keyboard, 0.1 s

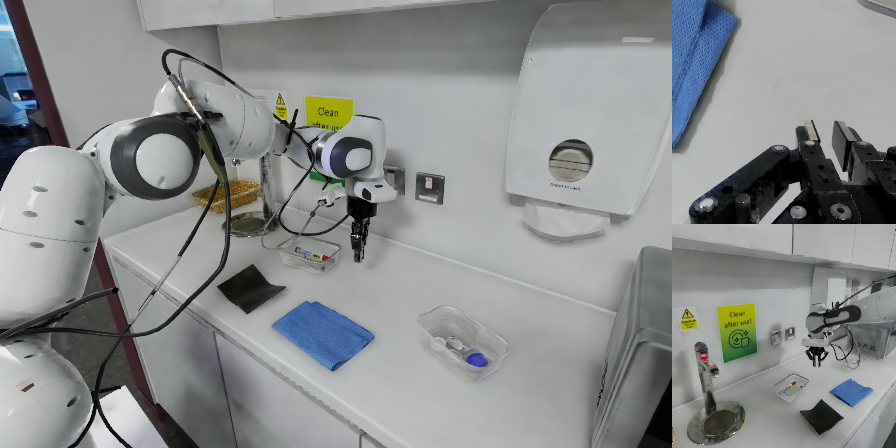R 47 482 824, -6 100 -8, 24 9 97, 19. Camera 574, -1 43 90, 100 2 0

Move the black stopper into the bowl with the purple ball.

> a9 f1 w10 e2 x1
